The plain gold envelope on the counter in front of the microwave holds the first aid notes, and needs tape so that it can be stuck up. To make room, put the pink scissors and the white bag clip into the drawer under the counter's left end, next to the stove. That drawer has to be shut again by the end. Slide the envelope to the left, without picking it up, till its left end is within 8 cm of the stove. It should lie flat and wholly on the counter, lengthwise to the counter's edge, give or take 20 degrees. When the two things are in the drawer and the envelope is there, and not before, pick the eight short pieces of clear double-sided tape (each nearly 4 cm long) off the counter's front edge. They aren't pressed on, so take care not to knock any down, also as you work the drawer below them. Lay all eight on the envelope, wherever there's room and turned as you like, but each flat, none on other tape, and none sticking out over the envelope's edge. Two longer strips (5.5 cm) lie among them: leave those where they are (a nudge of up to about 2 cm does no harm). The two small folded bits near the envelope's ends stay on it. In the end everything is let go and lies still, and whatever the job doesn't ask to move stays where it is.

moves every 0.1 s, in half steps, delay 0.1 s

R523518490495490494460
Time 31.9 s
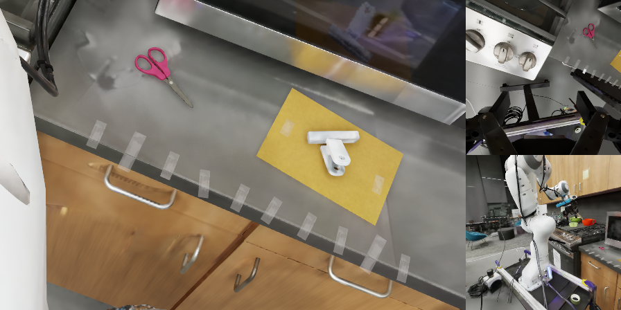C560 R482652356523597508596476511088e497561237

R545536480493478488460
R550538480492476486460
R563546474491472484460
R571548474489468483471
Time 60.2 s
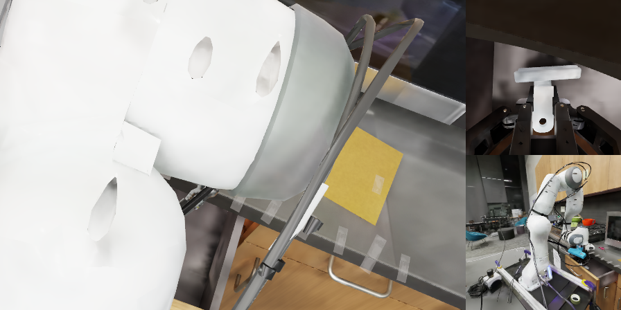C560 R522748333499600500600501496031e513580299

R501500502500500500515
R501500502500500500505
hold
hold
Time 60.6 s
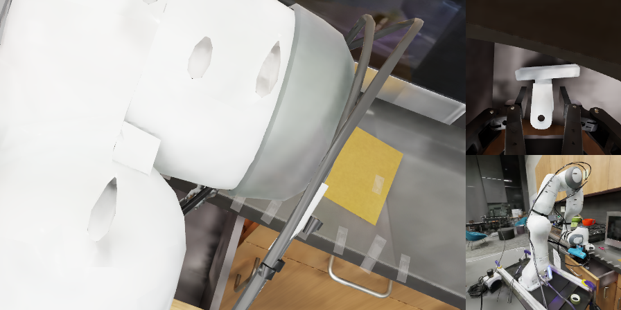C560 R522748333499600500600501496046e513580298

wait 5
R499462498
R498424497
R498380494
R497346490
R496328485
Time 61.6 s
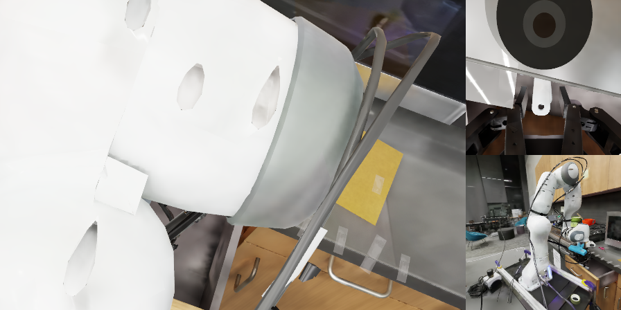C560 R523739334499600498600501496046e510574290

R497320482
R503342498506494498494
R511366512509490498494
R520406530513474500495
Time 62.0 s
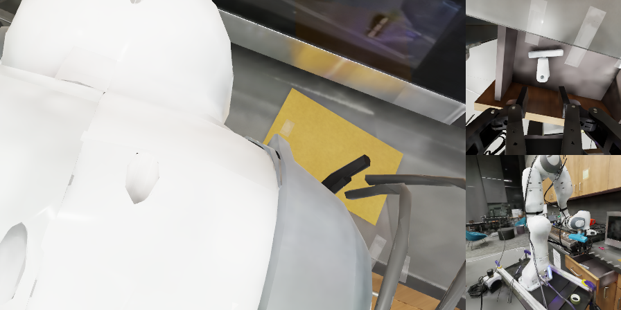C560 R523713335499600499600501497039e503562264

R527436545514460502500
R533464563515448503500
R537478582514444505500
R540486595515444506500
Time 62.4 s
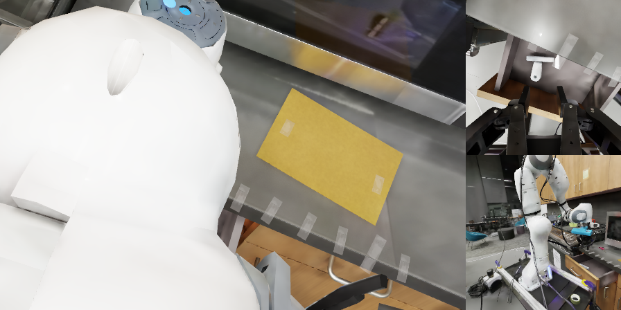C560 R527704340499600505599500514039e501561255

R543494603515444506500
R544500607514442505500
R547504608514442505500
R546508610515442503500
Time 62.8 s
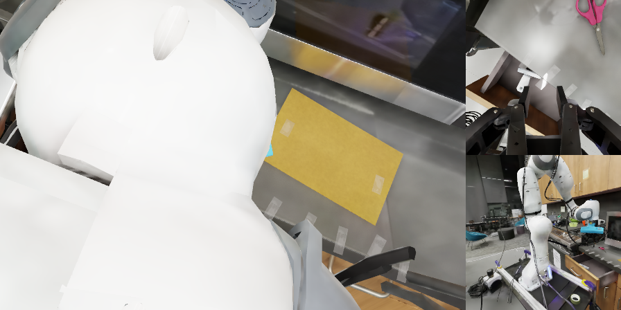C560 R532700351494599513592501540039e504562259

R548510609515442503500
R537516585510458503500
R534524577507468502500
R530532573506474501500
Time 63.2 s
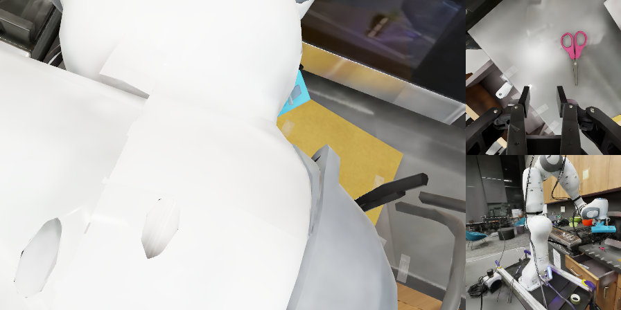C560 R537699363489598517580499560039e506563268

R530532570506478501500
R526532558506484501500
R526534551504490502500
R521534544501492502500
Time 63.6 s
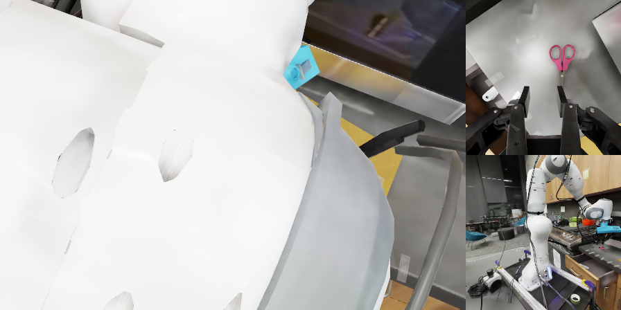C560 R540700371487598518574497567039e508566275

R519534541501494502500
R517534539
R518532537
R517532535
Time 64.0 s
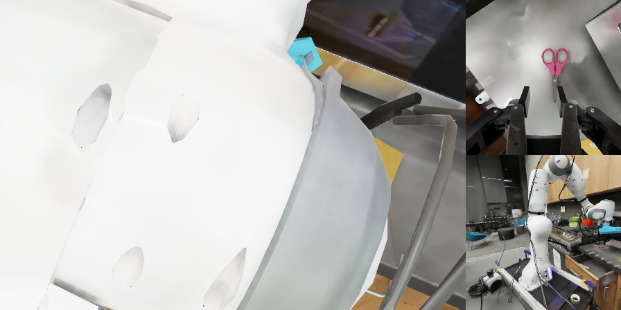C560 R541702373487598517573498568039e509567279

R514532535
R513530533
R511528527
R507526522
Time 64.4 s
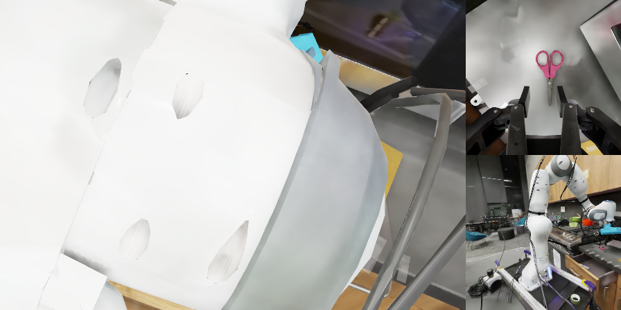C560 R542703376487598517573498568039e509569281

R507522520
R506522518
R506520518
R507520515
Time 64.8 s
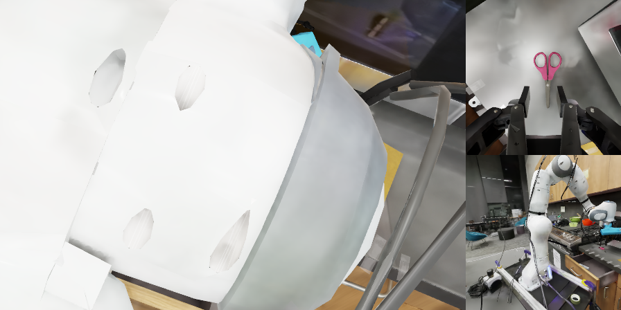C560 R542704377487598517573498568039e510570283

R506516511
R503508508
R502502503
hold
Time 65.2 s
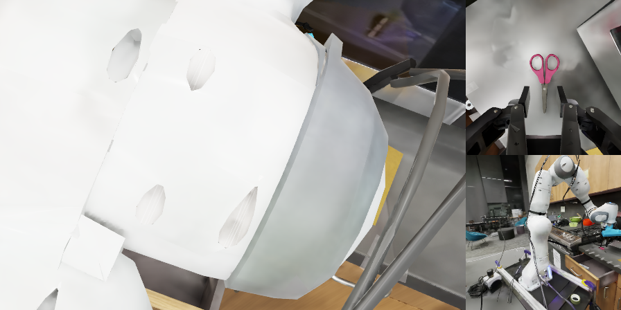C560 R543707378486597517572498569039e511571285

R500496500
R502496499
R500496497
R500496497
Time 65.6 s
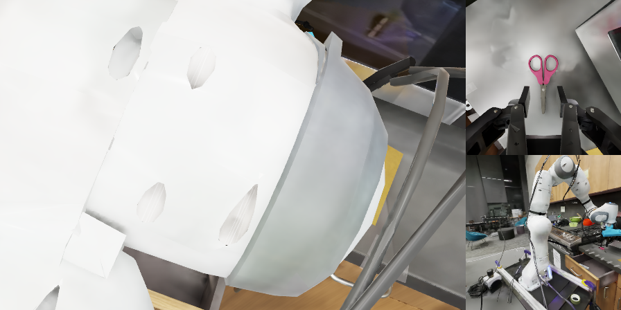C560 R543707379486597518572498569039e511571286

R499498496
R499498496
R498498494
R496498495
R496498495
R496498495
R496498495
R498498497
R498498497
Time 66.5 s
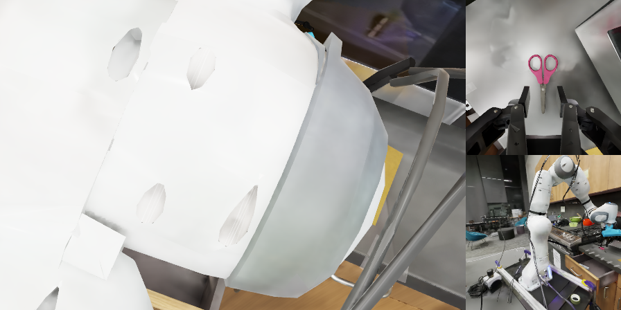C560 R543707379486597518572498569039e511571285

hold
hold
hold
hold
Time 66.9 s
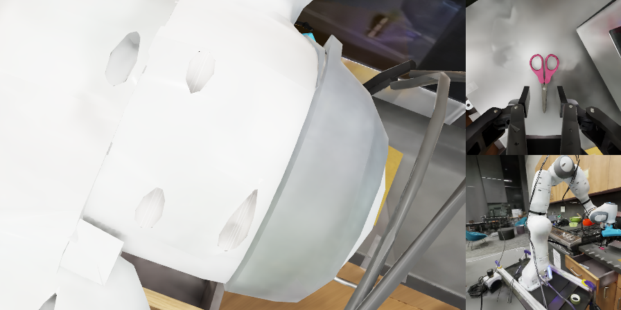C560 R543706378486597518572497569039e510571285

hold
Re477502510
Re453506518
Re429512529
R497502502e414518535
R502504506e409526542
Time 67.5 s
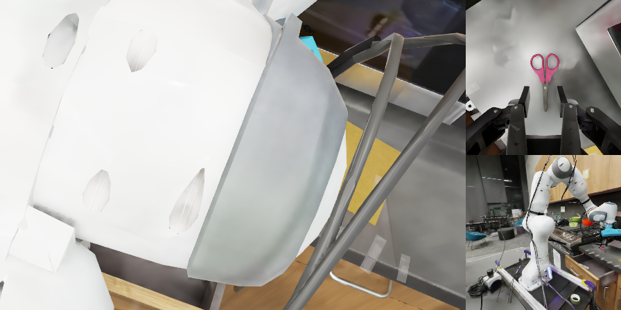C560 R542706377486597519573497568039e505571286

R510504510e404534545
R514500515e402540547
R515496516e400544543
R511494514e399548539
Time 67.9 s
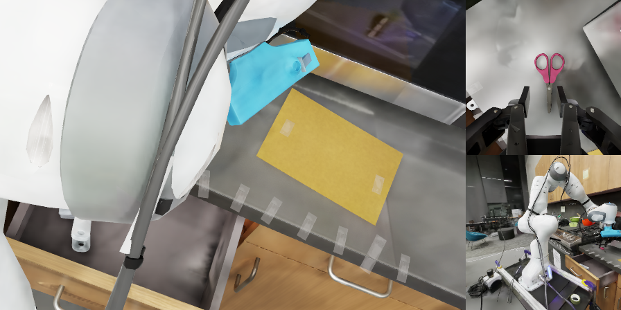C560 R542707377485597517572499569039e492575291

R506494511e403550534
R502494503e407554530
R500496500e412556527
Re418560525
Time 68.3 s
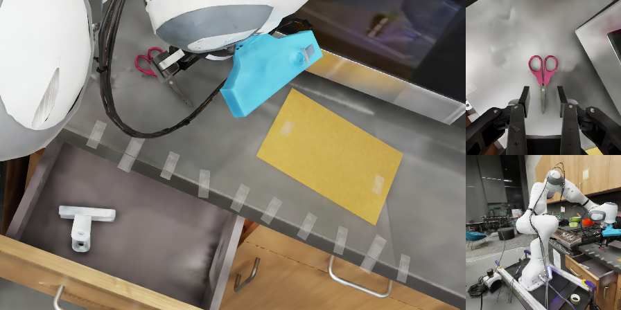C560 R543706379486597518572497570039e479582297

Re423562524
Re430566523
hold
hold
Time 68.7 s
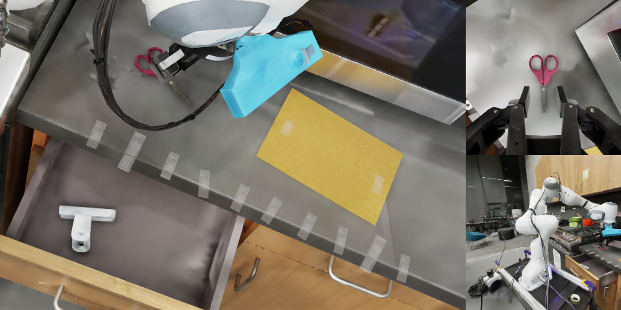C560 R543706379487598518572497569039e468590300

hold
R494496499
R494494499
R494494499
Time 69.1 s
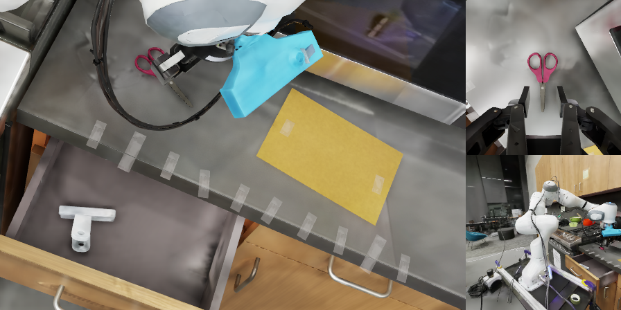C560 R544707378488598517572497569039e464594302

R494496499
R494500499
R494500499
R494500499
R494500499
R494500499
R496500498
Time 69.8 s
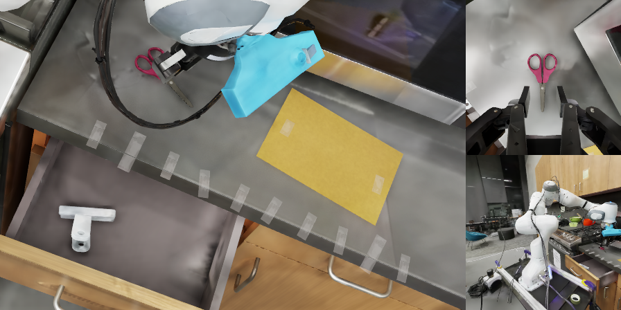C560 R543706379487598518572497569039e465594302

R496502498
R498502497
R499504498
hold
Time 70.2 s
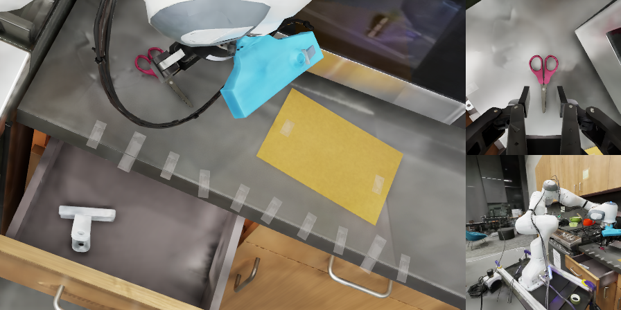C560 R543706378486597518572498569039e465593301

hold
R504502499
R506500501
R506500501
R506500501
R506500501
R504500499
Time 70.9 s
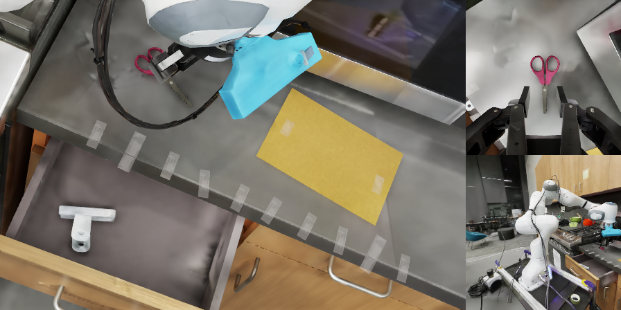C560 R543706378486597518572498569039e465593301

hold
hold
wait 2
R502508499497502490500
R502516499494504479500
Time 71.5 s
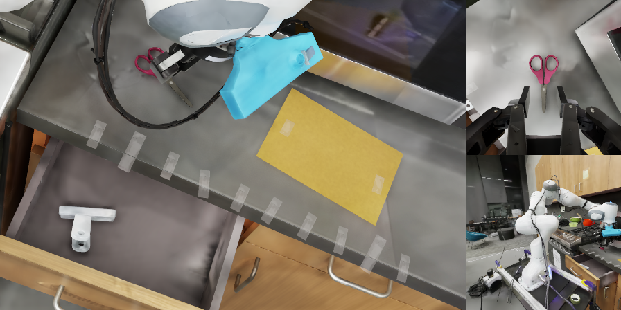C560 R543706379487597518572497569039e464594301

R500522497490504470500
R499528496486506465500
R502522496488508471500
R508522497491508479500
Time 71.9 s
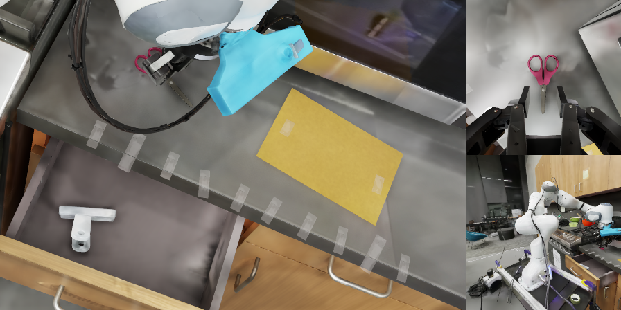C560 R542709379498599516571491570039e460596300

R512520496495508486500
R515518496497508492500
R512516499498508494500
R510516503499506496500
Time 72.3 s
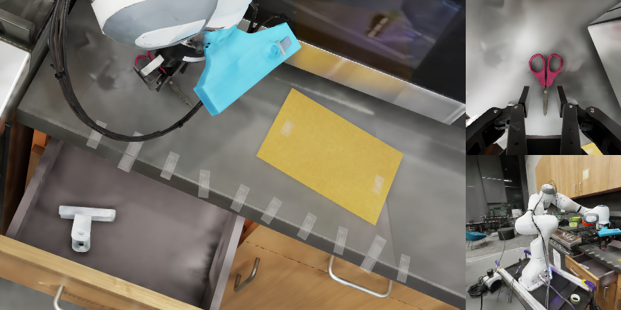C560 R543712378502599513571489570039e457599300

R508514504500506497500
R506514505500508497500
R508510507500508497500
R508508507500506497500
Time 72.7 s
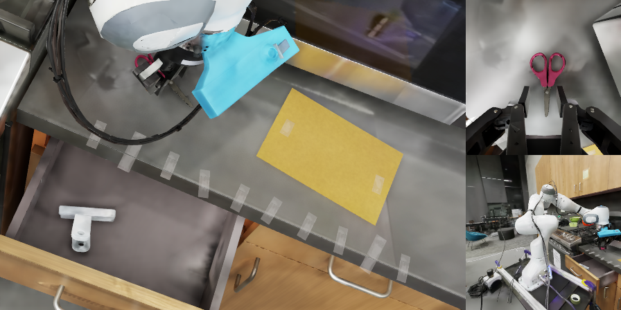C560 R542713377502599513571489570039e457599300

R509506508500506497500
R509506508500506497500
R509504508500506497500
R507504510500506497500
R504502509
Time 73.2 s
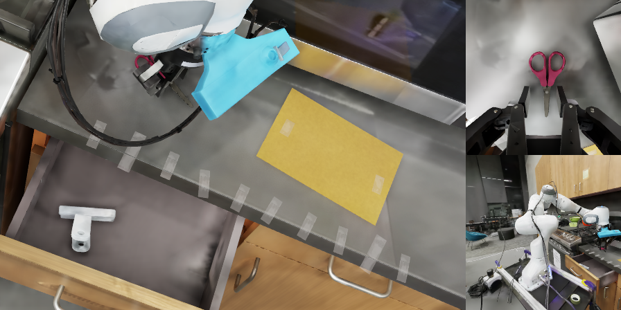C560 R543713377503599513572489569039e457601301

R502502509
R501500504
hold
hold
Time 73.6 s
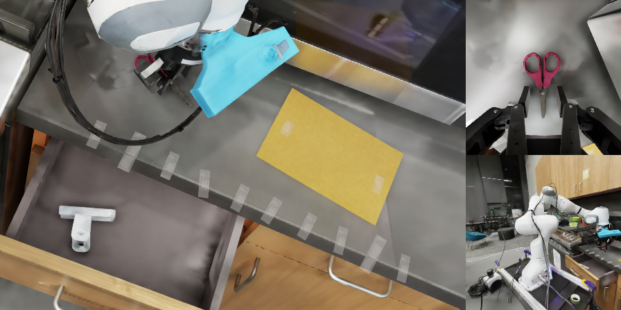C560 R544714378505599513573488568039e456602302

R496498498
R494498499
R494498499
R494498499
R497498500
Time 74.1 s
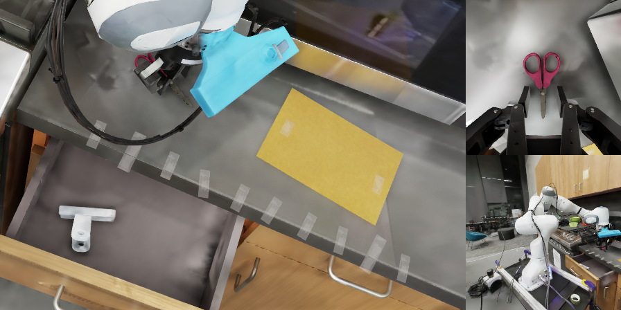C560 R544714378505599512573488568039e456603302

hold
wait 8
R499502498
R499508498
R499514498
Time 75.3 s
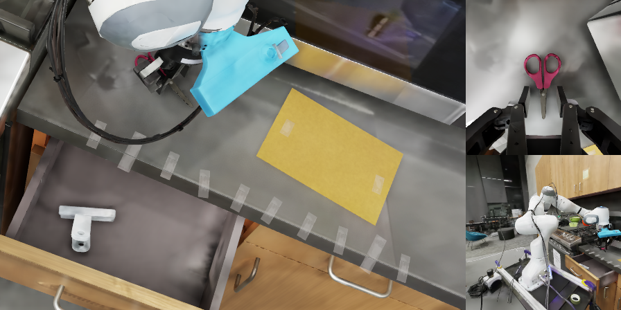C560 R544714379504599513573488568039e456602302

R500520500
R500522500
R501522502
R503524500
R503526500
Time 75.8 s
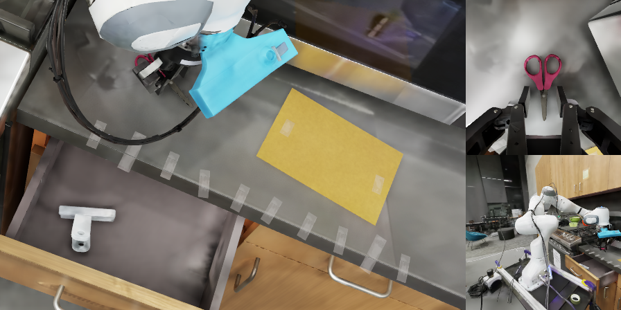C560 R543714379503599513573489567039e456602302

R503524500
R502520499
R502518499499498498461
R502516499499498498460
R500514497499498498464
R499510496499498498474
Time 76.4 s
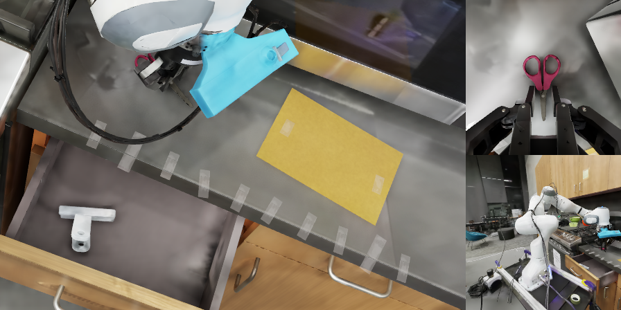C560 R543714379503599513574489567022e456602302

R500510497499498498481
R500510497499498498481
R500514497499498498481
R500516497
R500500500500500500490
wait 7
R498472494
R497444490
R495428471498506501490
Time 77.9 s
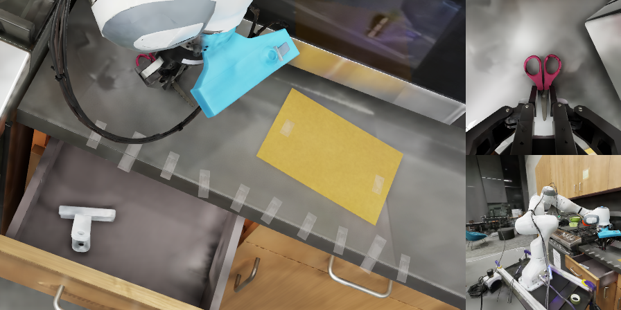C560 R544712379503599514574488567018e456601301

R491426452498514501490
R487448424495530504490
R486472402492540503490
R488490391491548504490
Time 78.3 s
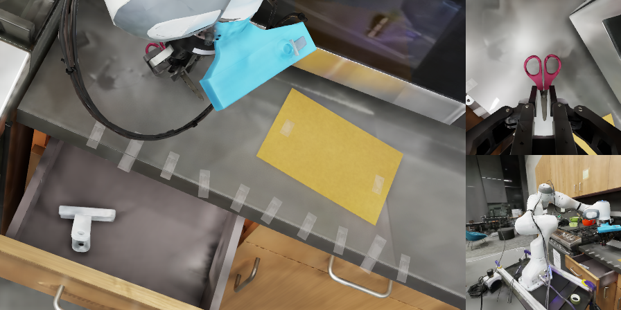C560 R544702373502599513581490558018e454597296

R491498386490550503490
R494498386491552502490
R497496387491554502490
R500492387493554500490
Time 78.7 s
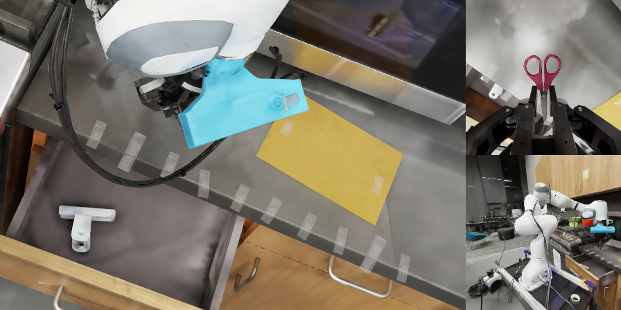C560 R543703360501600510592495539018e450595290

R501492389492554499490
R504490389492554499490
R505488391490554497490
R508488391489554496490
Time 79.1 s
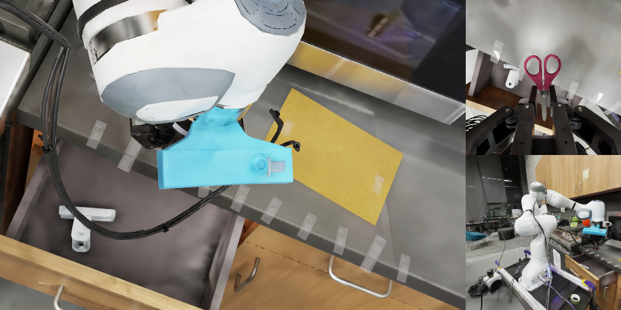C560 R542703345498600507599501513018e447594284

R510486392491554494490
R511490396491554494490
R512492400491554494490
R512518423491540492490
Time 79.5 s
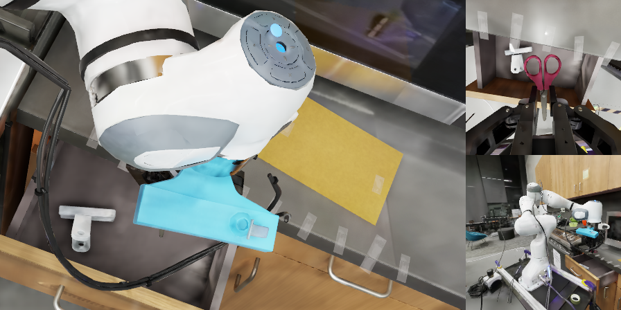C560 R542703330496600503599505485018e444595280

R514542446493528490490
R516564478496516491490
R522580503499510488490
R531580521499506488490
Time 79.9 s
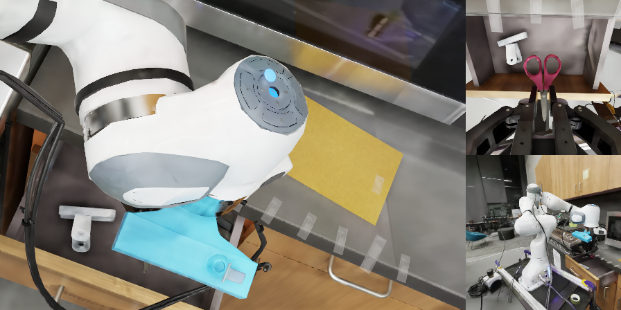C560 R541711322494600500596506472018e443597281

R537574535499502488490
R536576538502500489490
R534582535503498490490
R531560521503498490490
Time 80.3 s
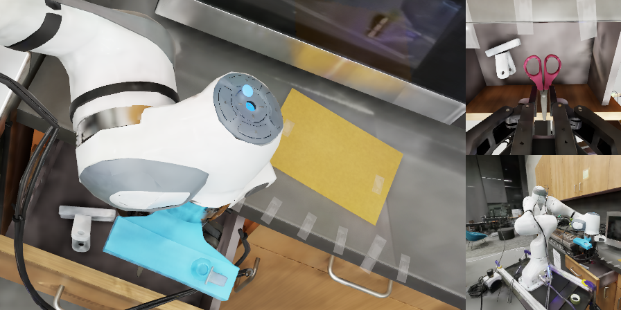C560 R542725326495600499595504469018e446601291

R530564510501496492490
R531564504502496489490
R530564500502496489490
R532562496499496488490
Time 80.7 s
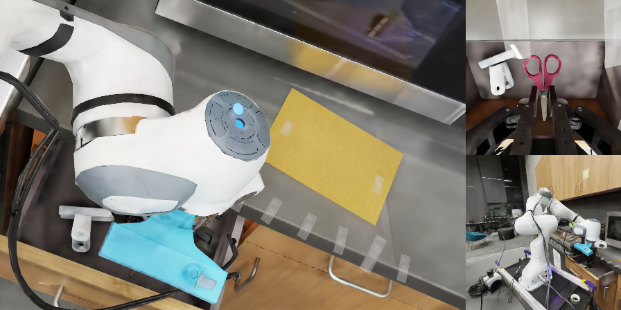C560 R541733327494600501595506469018e449604297

R536554495498496487490
R538548494498496487490
R538542494498496487490
R538534491498496487490
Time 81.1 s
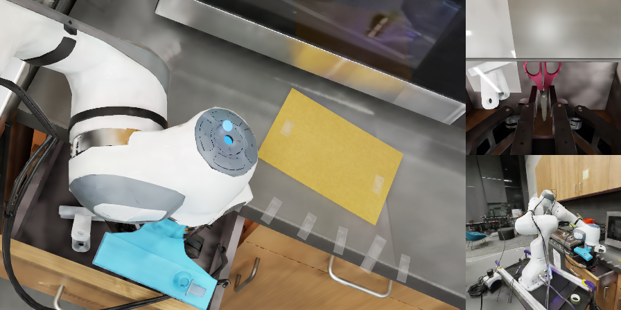C560 R541741328493600501595507469018e451608301

R538528491498496487490
R538526491498498487490
R538522491498498487490
R537520489498498487490
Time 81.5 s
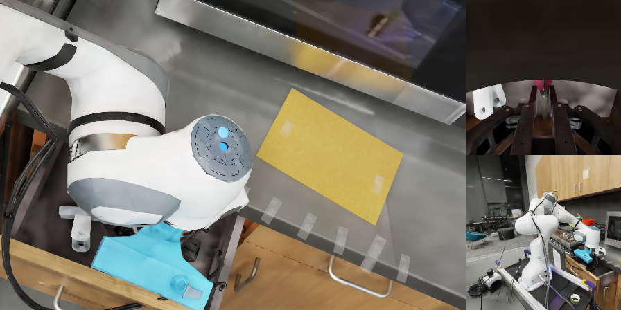C560 R541745328493600501595507469018e451611303

R537520489498496487490
R536516488498496487490
R538514487498496487490
R538510487498496487490
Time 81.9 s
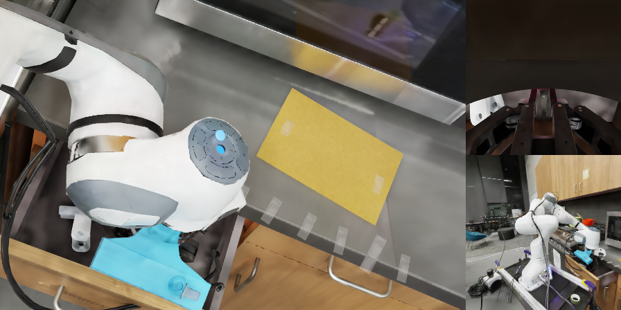C560 R541747328494600501595507469016e451613304

R538508487498496487484
R538508487498498487493
R538506487498498487500
R530506487497498490500
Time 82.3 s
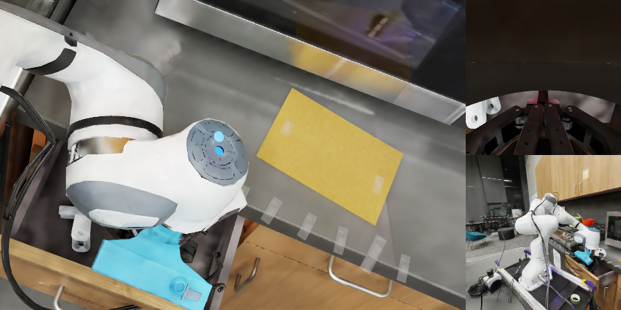C560 R542748328495600501595505469000e451614305

R520504493497498492500
R510502497
hold
hold
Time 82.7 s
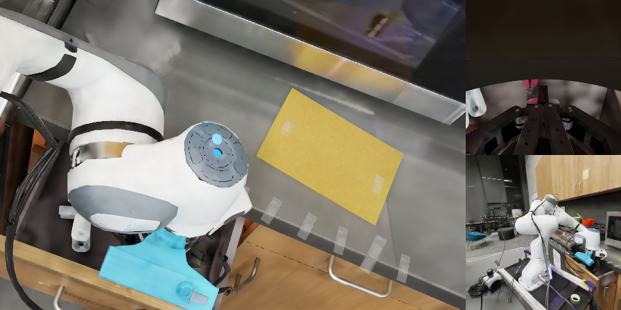C560 R546749326500600499596500470000e451616305

R496498501
R496498501
R496498501
R496498501
R496498501
R496498501
R496498501
R496498501
R496498501
R496498501
R497498500
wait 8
R500498497500500500514
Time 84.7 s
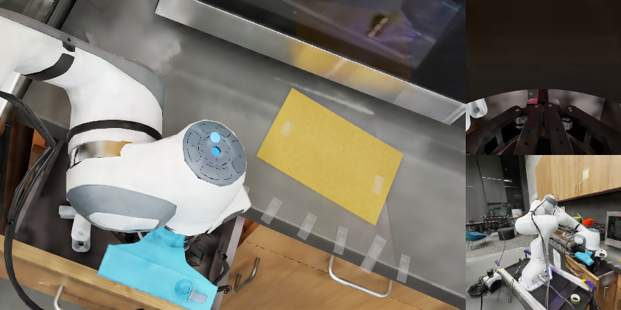C560 R545749327500600500595500470000e451616305

R500498497500500500513
R500498500500500500510
hold
hold
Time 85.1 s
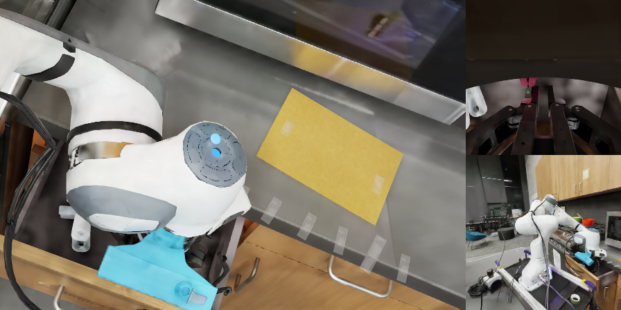C560 R545749326499600500595500470013e451616305

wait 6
R500462497
R499424496
R494382492
R484356489
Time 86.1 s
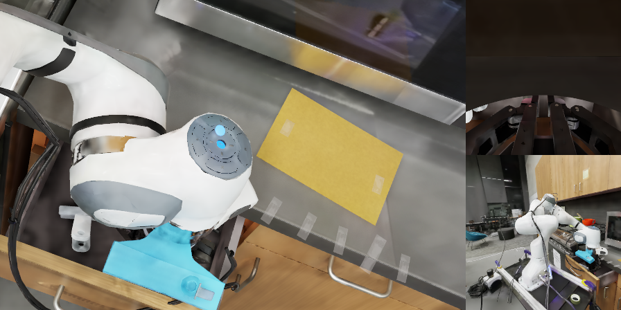C560 R547743327502600499596498471013e450613303

R468366464494502509500
R455384441488502514500
R447430417478502517500
R445464408472502516500
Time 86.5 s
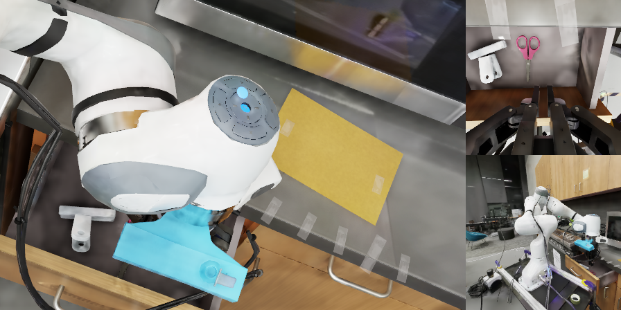C560 R546723322501600496596498471013e447601291

R451486409467502515500
R457494410464502512500
R461496412466502511500
R463494412466502511500
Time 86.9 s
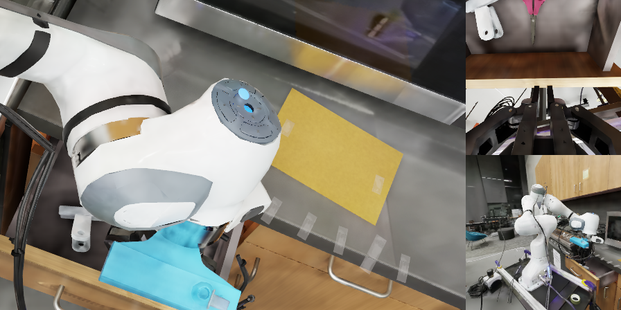C560 R539721307492598480596501470013e445597286

R474494437475500507500
R476508443478500504500
R474524442477502503500
R475526451481502502500e478538507
